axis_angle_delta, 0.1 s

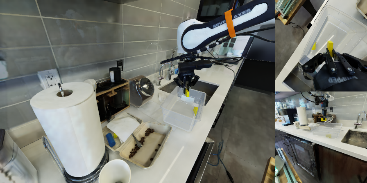R 532 -29 343, -18 -8 -98, 63 76 -18, 14. Camera 252 525 635, 70 -53 -47, -59 -80 2

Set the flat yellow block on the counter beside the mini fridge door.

position: -6.1 8.7 -0.3; rotation: 0.74 -0.40 0.54 19.1; gripper: 0.0
